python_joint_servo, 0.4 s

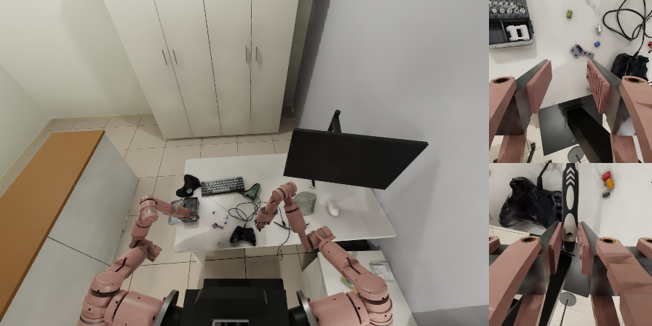R joints -40 98 85 -83 21 124 25, 387 -101 131, -1 19 -98, 19 -96 -19, 15. L joints -125 -84 106 -127 -44 123 -63, 416 255 178, 19 -37 -91, -5 -93 36, 37. Camera -53 -36 1205, 64 2 -77, 1 -100 -1
right.servo_j([-0.696, 1.706, 1.482, -1.441, 0.375, 2.158, 0.436])
right.gripper.move(0.015)
left.servo_j([-2.182, -1.465, 1.857, -2.211, -0.760, 2.149, -1.107])
left.gripper.move(0.037)

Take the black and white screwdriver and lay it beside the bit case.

right.servo_j([-0.833, 1.798, 1.611, -1.531, 0.448, 1.994, 0.543])
right.gripper.move(0.000)
left.servo_j([-2.255, -1.605, 1.867, -2.025, -0.772, 1.986, -1.096])
left.gripper.move(0.035)
